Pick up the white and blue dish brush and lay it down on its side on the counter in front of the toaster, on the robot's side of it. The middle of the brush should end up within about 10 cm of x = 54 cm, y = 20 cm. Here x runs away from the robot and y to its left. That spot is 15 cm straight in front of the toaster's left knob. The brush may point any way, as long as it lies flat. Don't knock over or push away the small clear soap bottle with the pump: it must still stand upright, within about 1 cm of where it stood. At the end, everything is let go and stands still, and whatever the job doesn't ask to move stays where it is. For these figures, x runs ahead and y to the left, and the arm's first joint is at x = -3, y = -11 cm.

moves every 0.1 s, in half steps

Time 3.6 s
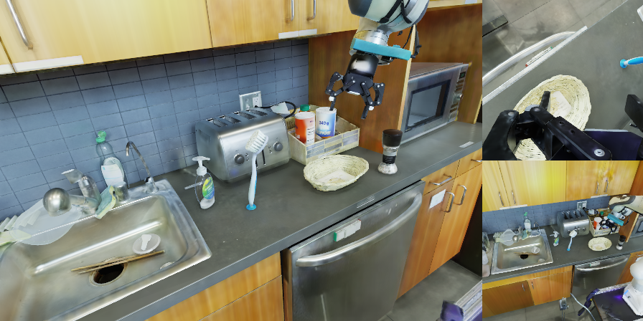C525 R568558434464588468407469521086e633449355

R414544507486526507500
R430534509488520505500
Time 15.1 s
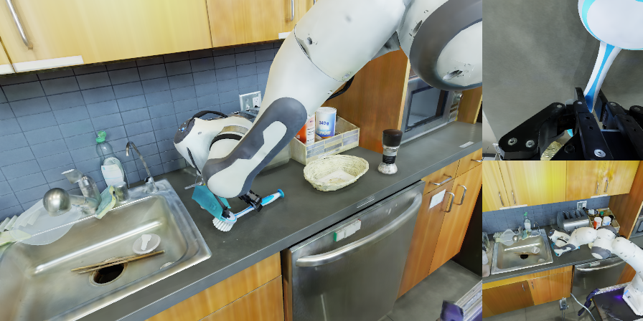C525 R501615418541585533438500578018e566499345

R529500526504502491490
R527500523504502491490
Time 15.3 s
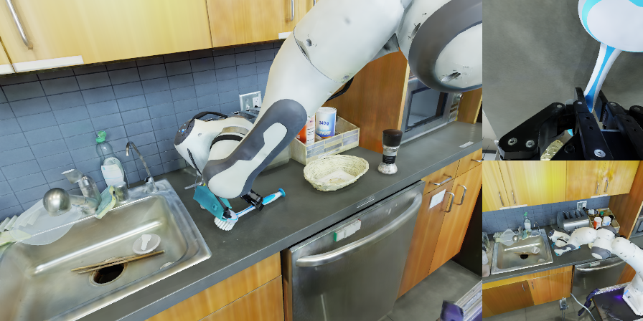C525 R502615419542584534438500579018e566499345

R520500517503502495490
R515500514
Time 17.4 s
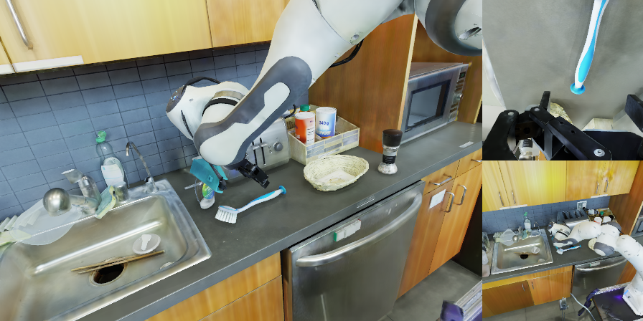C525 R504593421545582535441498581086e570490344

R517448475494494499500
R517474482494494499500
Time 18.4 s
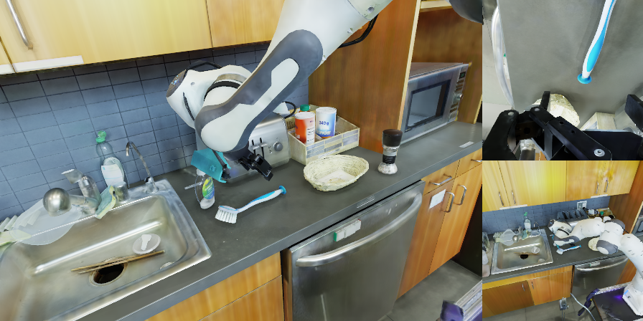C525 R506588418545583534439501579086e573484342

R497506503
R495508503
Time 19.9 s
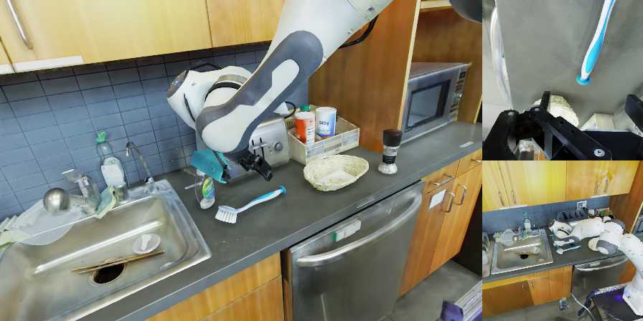C525 R506588418544583534438500579086e573484342

hold
hold
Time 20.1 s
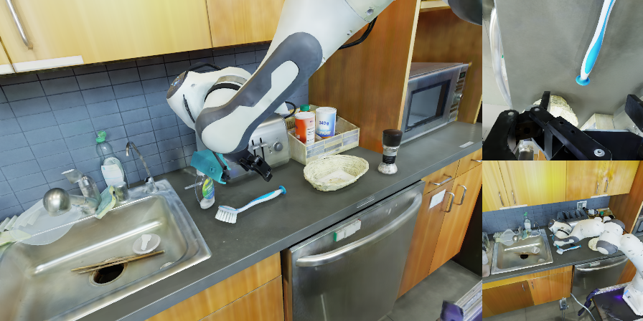C525 R505589418544583534438500579086e573484342

hold
hold
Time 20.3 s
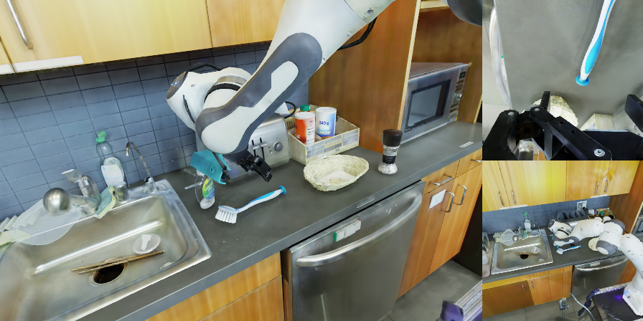C525 R505589418544583534438500579086e573484342

hold
hold
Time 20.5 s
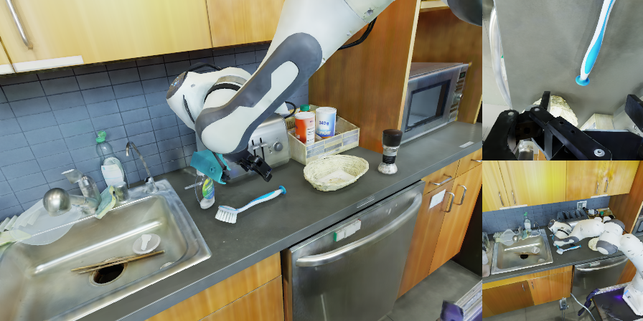C525 R505589418544583534438500579086e573484342

hold
hold
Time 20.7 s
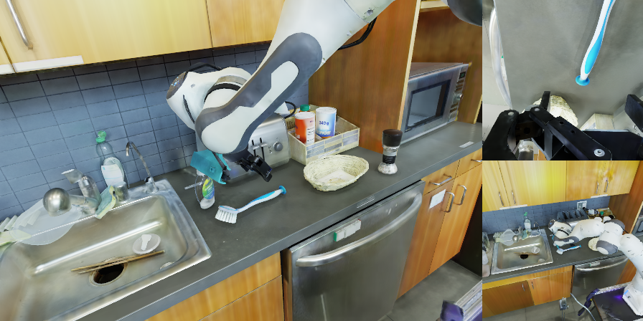C525 R505589418544583534438500579086e573484342

hold
hold
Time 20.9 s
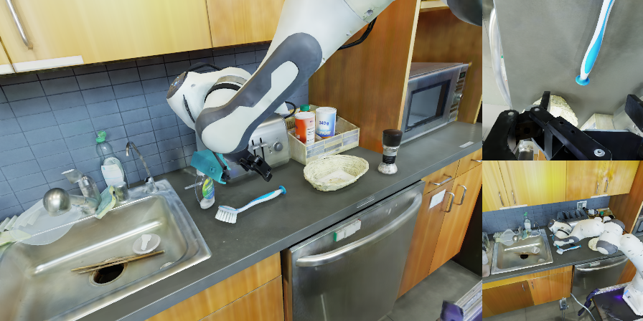C525 R505589419544583534438500579086e573484343

hold
hold
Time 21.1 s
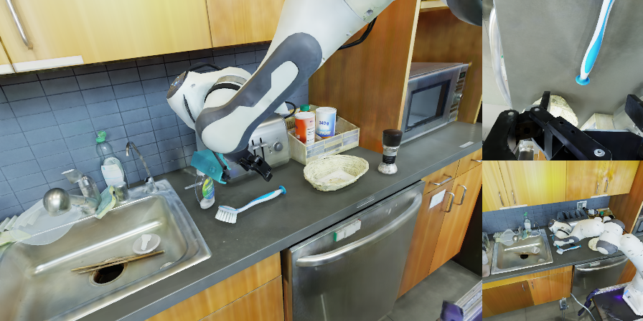C525 R506589419544583534439500579086e573484343

hold
hold
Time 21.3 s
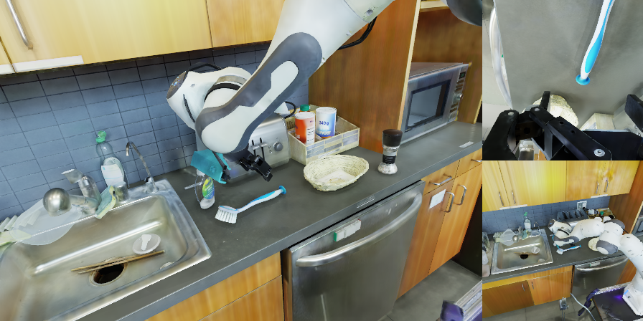C525 R506589419545583534439500579086e573484343

done
